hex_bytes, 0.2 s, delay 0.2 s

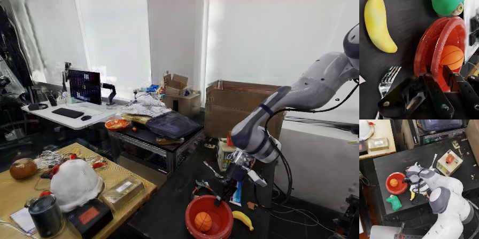R 157 573 510, -49 76 -43, -57 -65 -49, 27. Camera 653, 0 38 92, 100 0 0

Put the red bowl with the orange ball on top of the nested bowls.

8087DC7C5800800800A8D
